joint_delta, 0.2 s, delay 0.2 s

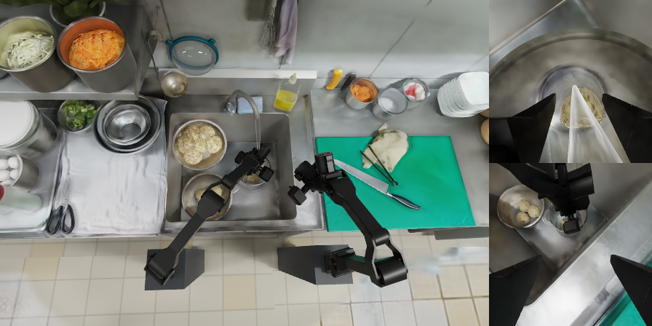R joints 14 86 51 -32 -14 -28, 309 -188 384, 32 33 -89, 71 -70 -1, 86. L joints -39 175 131 -29 0 -5, 445 -53 96, 24 -19 -95, -57 -82 2, 59. Camera 57 77 1403, 30 -6 -95, -2 -100 5

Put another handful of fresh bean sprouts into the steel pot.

R500500500500500500501 L500471476495500502506
